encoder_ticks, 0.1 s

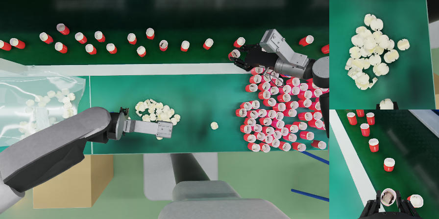R joints 13 40 -20 -93 10 31 52, 466 -140 69, 37 65 -67, 87 -50 0, 28. L joints -94 72 125 -131 -9 48 -54, 243 241 63, -2 1 -100, -99 14 2, 25. Camera 281 117 731, 0 -1 -100, -1 -100 1
2194,2506,1821,986,2166,2398,2635,28,979,2871,3466,556,1943,2591,1432,25

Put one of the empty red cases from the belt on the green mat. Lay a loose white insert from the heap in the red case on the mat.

2212,2468,1783,938,2146,2456,2614,17,951,2918,3444,625,1907,2582,1407,14
